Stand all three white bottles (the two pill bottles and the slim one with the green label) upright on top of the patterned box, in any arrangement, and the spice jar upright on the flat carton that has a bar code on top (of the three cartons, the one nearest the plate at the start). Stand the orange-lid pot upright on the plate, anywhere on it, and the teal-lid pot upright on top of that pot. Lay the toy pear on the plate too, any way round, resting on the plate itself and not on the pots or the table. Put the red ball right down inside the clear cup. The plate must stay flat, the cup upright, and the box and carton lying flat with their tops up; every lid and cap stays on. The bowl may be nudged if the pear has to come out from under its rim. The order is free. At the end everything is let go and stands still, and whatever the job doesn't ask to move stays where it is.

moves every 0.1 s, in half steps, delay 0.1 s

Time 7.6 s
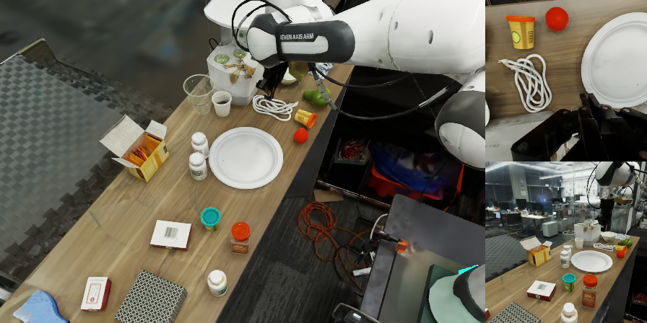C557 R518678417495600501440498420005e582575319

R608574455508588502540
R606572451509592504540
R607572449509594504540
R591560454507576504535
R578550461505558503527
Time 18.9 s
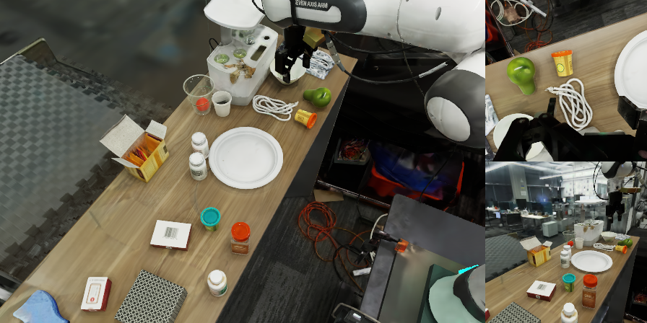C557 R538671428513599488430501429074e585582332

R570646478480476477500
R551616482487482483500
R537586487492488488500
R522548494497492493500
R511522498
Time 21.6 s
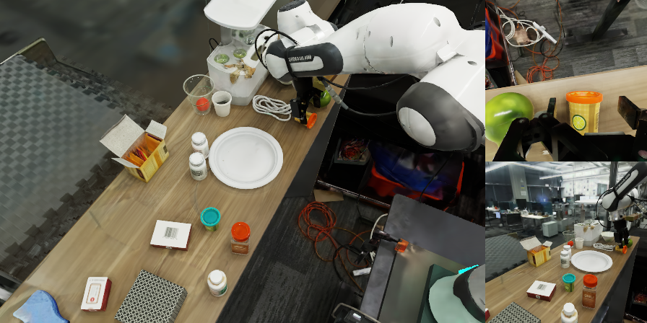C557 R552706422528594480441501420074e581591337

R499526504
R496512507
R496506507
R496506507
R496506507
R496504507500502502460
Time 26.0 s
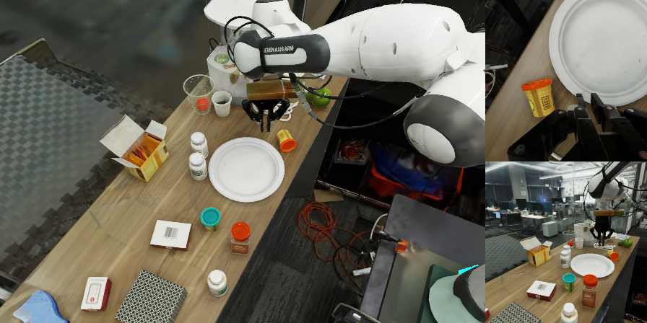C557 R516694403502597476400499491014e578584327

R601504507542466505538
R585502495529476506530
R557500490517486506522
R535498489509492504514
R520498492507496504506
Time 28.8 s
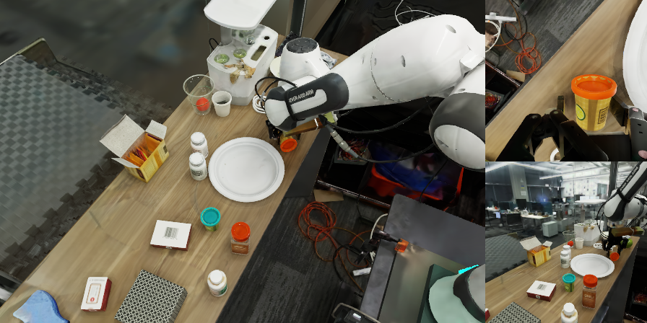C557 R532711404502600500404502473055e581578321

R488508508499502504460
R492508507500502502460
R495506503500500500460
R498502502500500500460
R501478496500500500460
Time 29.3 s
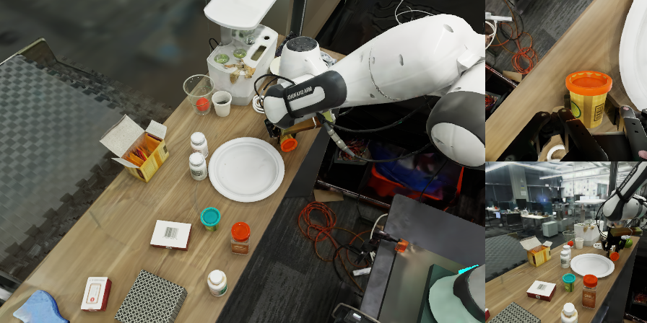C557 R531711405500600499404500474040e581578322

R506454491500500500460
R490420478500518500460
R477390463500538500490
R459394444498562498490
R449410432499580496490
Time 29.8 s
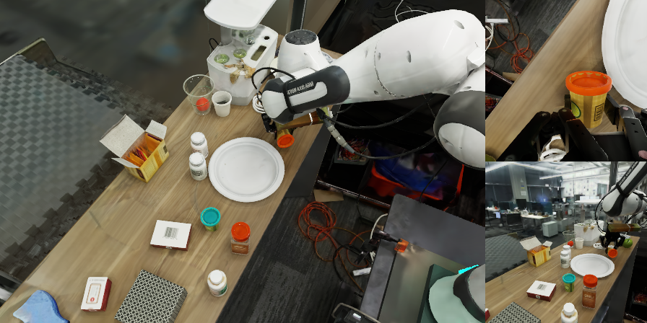C557 R527704405498600500401498483039e581577320

R445444429497590495490
R448470434497594493490
R450494436497598493490
R450508438497600493490
R456538448499588494490
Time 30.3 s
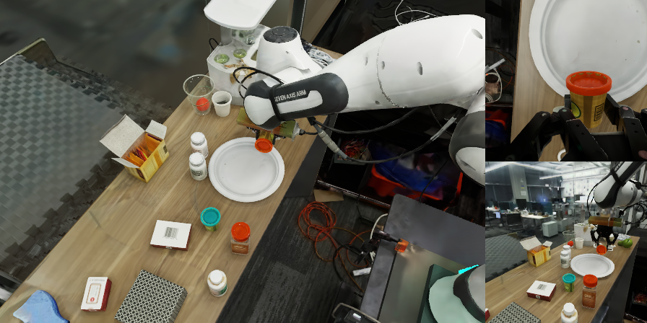C557 R514697393498600500407498537039e580574312

R462564457499574494490
R479568475501550494490
R491564494503530496490
R499544504503516496490
R501528506502510498490
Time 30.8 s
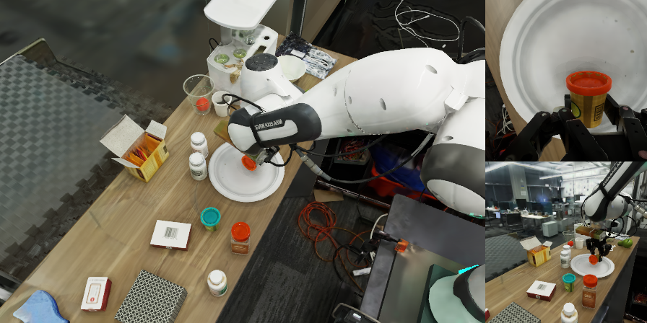C557 R508709386500600499425501566039e572579309

R499508504502508500490
R498498502502508502490
R500498500500506500490
R500498500500506500490
hold
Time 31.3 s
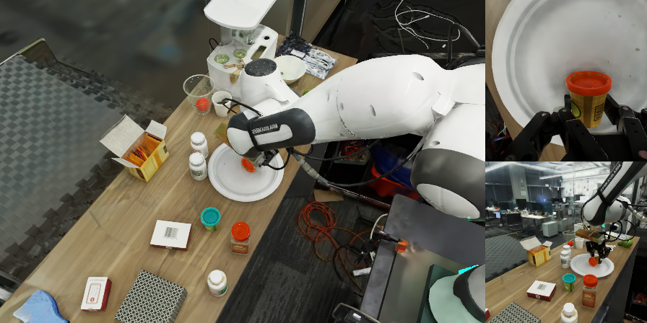C557 R507711386500600499426500567039e570581309

R502500498500506500532
R502502498500506500532
R503478495500504500532
R506454491500502500526
R497430483513500486518
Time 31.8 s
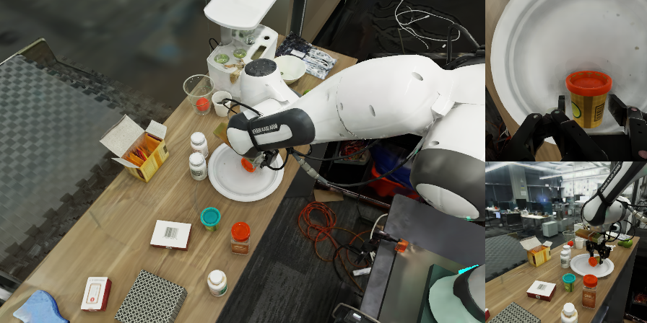C557 R507711386500600499428500569057e570581308

R493408474528500473510
R487406463542500458500
R481416453552500448500
R478430459557500443500
R477440475562502439500
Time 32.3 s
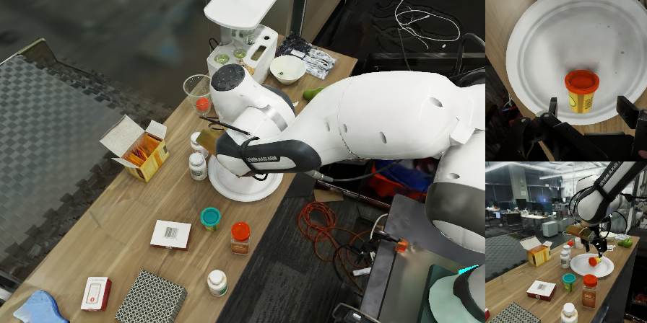C557 R503698381518597519427500568071e569580297

R478450489556502446500
R480454500550502455500
R489462512535502469500
R498468520523502480500
R505470524515502489500
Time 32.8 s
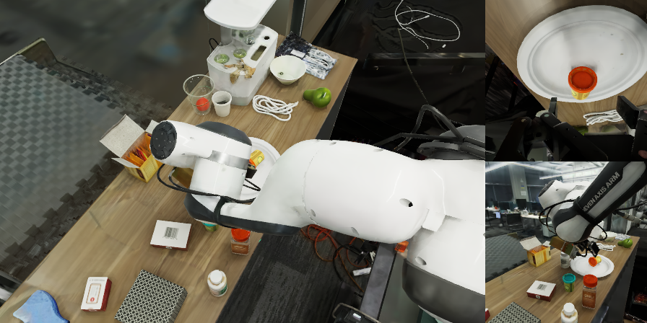C557 R498693375541581542427501569071e561589283

R512470523510502492500
R513470515508500493500
R512472509506500493500
R507478504
R504486499
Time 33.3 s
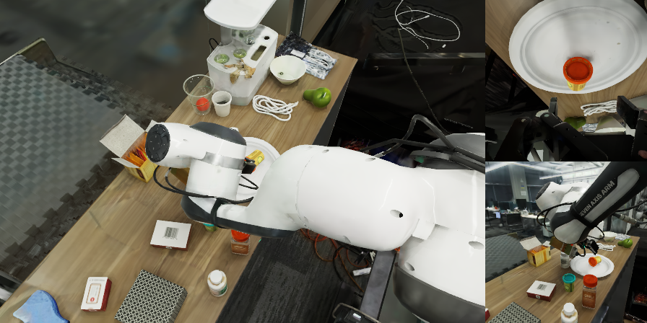C557 R499691378544577546428500569071e559592283

R503494496
R503498496
hold
hold
hold
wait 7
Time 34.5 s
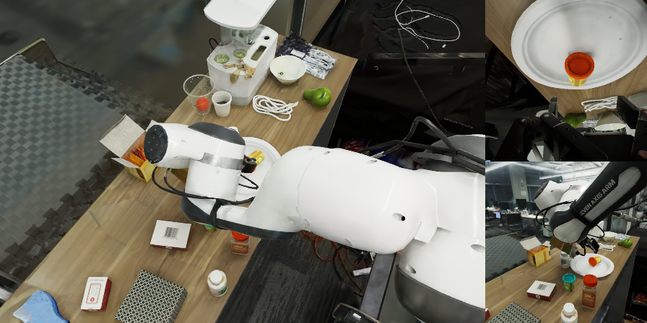C557 R499690377545576547428501569071e559592282

hold
R505524507
R512548513
R519584525
R522614531499498504500
R520616533
R514604530
R504570519
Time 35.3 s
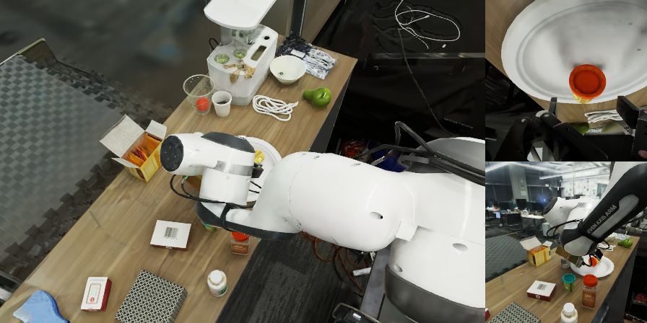C557 R505703381545576547427501568071e557595283

R494542509
R487522501
R486516499
R486514499
R487512501
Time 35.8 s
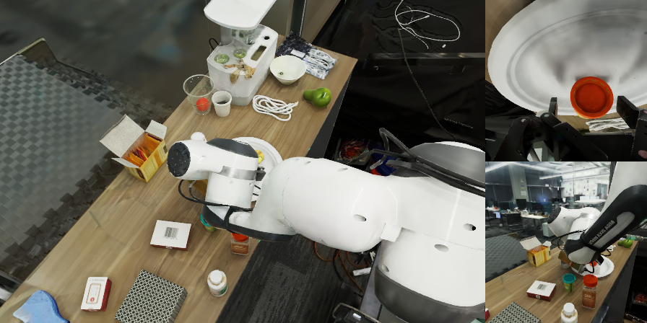C557 R506708383545576547427500568071e555598284

R491508504498500502460
R493504505500498500460
R497502505500498498460
R497500504500498498460
R502478498500498498460
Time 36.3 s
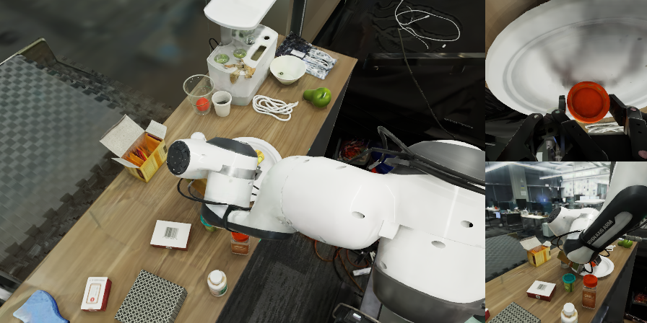C557 R504709383543577547427500569051e555598285

R509458496500498498460
R508422493488498510460
R508390493475498519460
R506378489458496536490
R509382486441496549490
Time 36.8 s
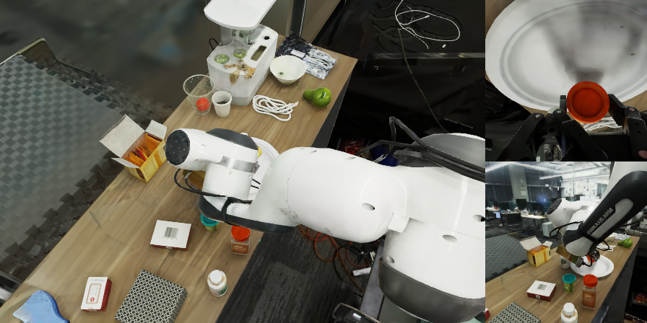C557 R502702384539581544427498568050e558594287

R505400485431494557490
R497414483428492560490
R484430480430492563490
R472442478432492561490
R462470476432490559490
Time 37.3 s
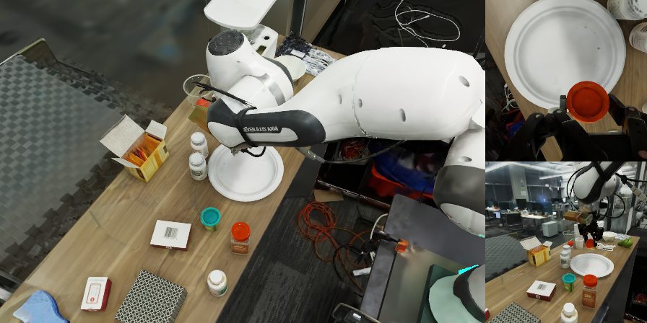C557 R499686386505600507426499567050e573577303

R454490476431490555490
R453518480431490555490
R456540487432490553490
R465570491436490550490
R473590492442490545490
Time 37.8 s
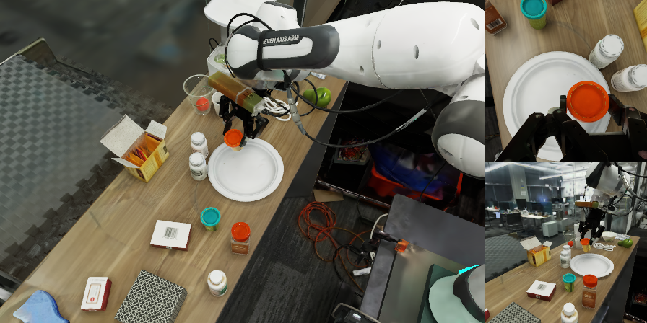C557 R492686384468588465424499565050e579579320

R479588492461492529490
R482576490478494516490
R481542486491494506490
R482512480494494501490
R487494483496494499490
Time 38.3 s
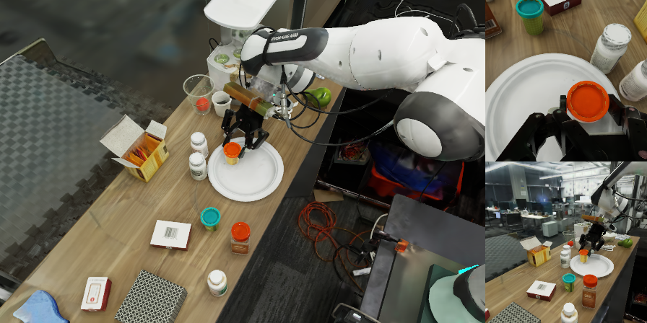C557 R490701385456573448423499564050e577591333

R495490485
R501494486
R503498484
R505500487
R504500491
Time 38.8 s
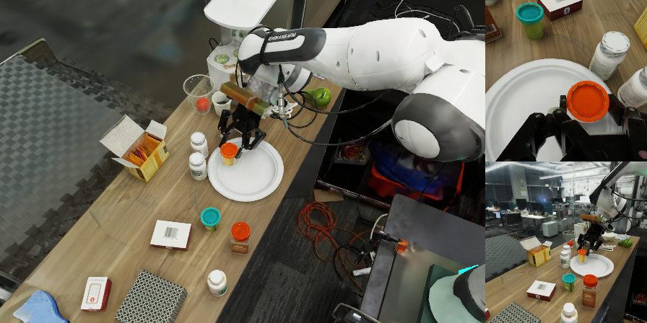C557 R488699384456572447422499562050e577592334

R503502495
R502502498
R504502501
R504502501
R504502501
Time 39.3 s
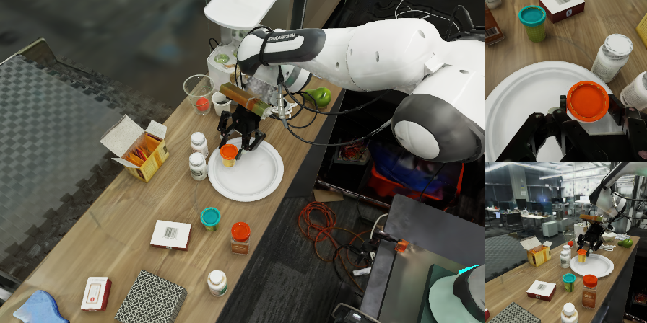C557 R488699383457572446422500562050e577592333

hold
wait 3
R504498499
R508496500
R509506498
R507516497
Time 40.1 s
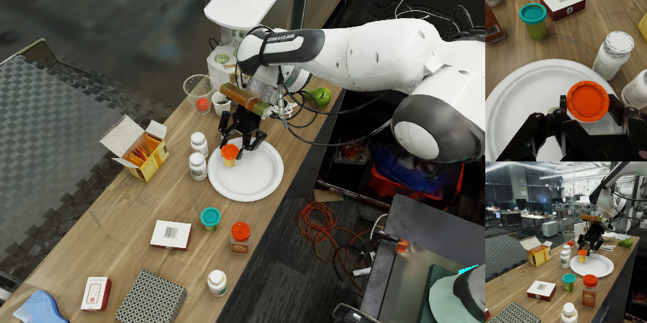C557 R489700384458573446422500562050e576592333

R505522497
R505526497
R502520498
R500512500
R498504502
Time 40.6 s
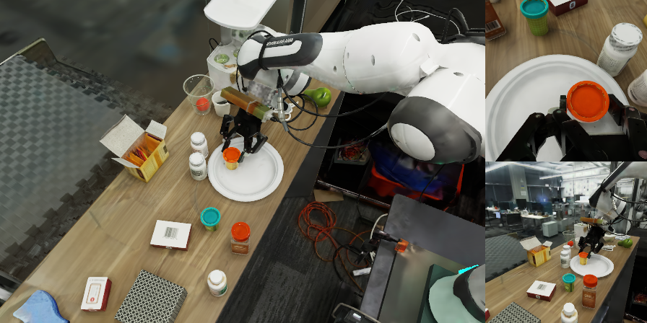C557 R490703383459573445422502562050e576593334

R497500504
R497500504
R497500504
hold
hold
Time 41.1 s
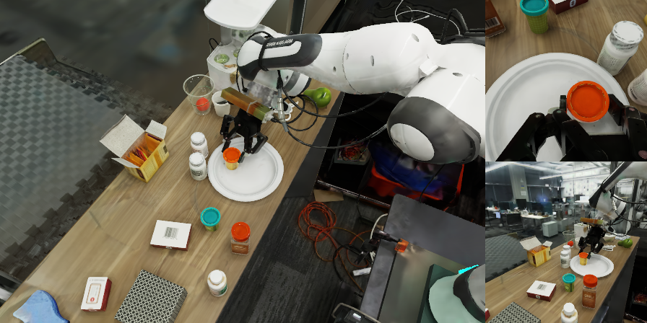C557 R490703383459573446421501562050e576593334

R496498497
R499498496
R499498496
hold
hold
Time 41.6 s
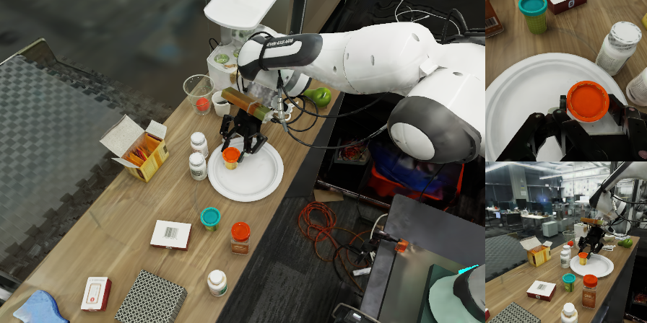C557 R490703383457573446422500562050e576593334

hold
R500500498500500500520
R502502498500500500520
R510476502500500500520
R519452506500500500515
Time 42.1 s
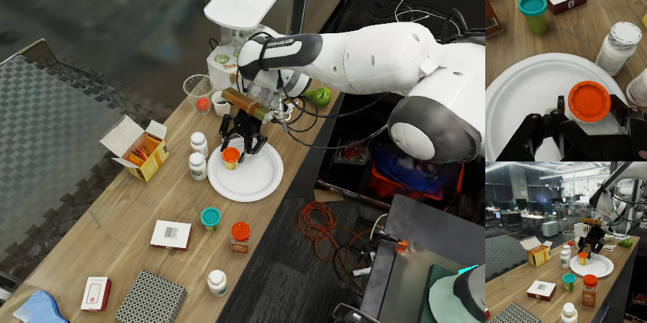C557 R490703383457572446422500562059e576593334

R530420494507494495507
R539400478512486490500
R547408434527470477512
R547426395540460467512
R539456371553452464510
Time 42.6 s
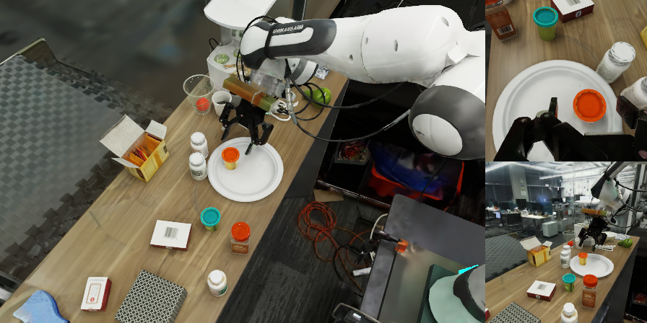C557 R493691381463578449417497555075e580584328

R530482367560450466500
R531510372565450471500
R535532383567450475500
R539570402565452481500
R539600420564452485500
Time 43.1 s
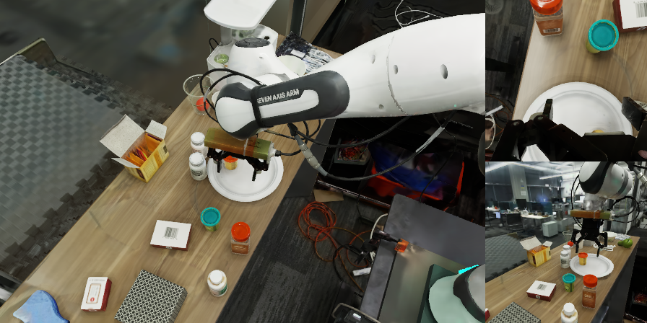C557 R494691356492597476403498522081e582571307

R535616452547468491500
R526622481530482494500
R518596510515494495500
R506574528509500496500
R497544534507500497500
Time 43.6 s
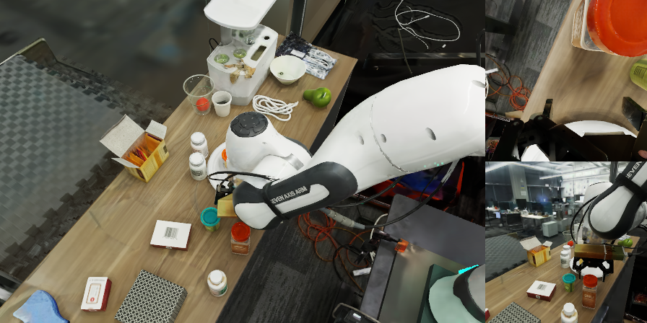C557 R500710344499600497400499504081e579570299

R490522537
R487508542
R486504548
R485504554
R487506554
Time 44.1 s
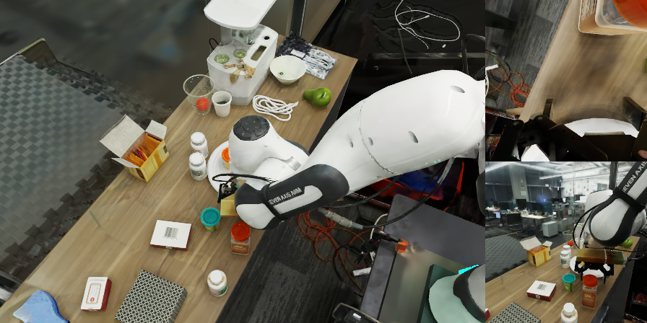C557 R501714348499600499400499505081e577573300

R487508554
R487508552
R487508552
R487508550
R489508545
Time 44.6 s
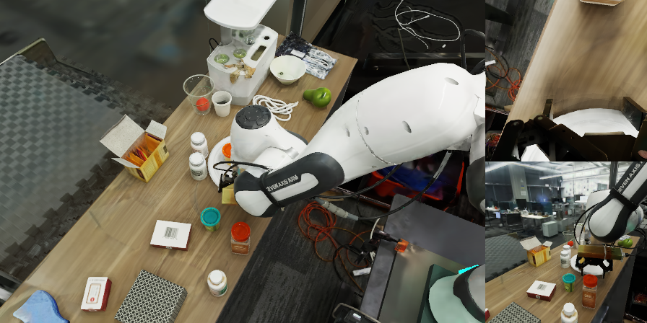C557 R501713356498600500400498505081e576574303

R488508538
R488508528
R488510520
R488510516
R489510514
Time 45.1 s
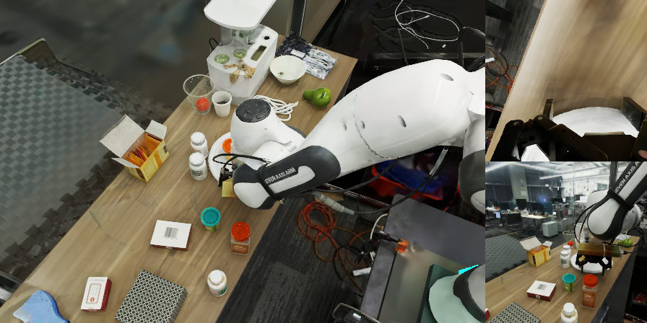C557 R501713359498600501400498505081e576575304

R491510514
R491508514
R491508512
R494508511
R496506507
